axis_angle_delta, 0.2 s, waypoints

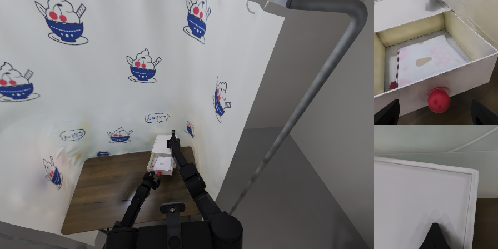R 711 21 238, 74 15 -65, 8 -99 -14, 0. L 434 138 229, 83 -38 -40, -47 -87 -14, 68. Camera -95 -44 1276, 69 -5 -72, -8 -100 -1

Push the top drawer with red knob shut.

right position: -0.5 0.2 -1.0; rotation: 0.35 0.90 0.26 1.4
left position: -0.9 -0.5 -1.8; rotation: -0.49 -0.04 0.87 13.3; gripper: 7.6
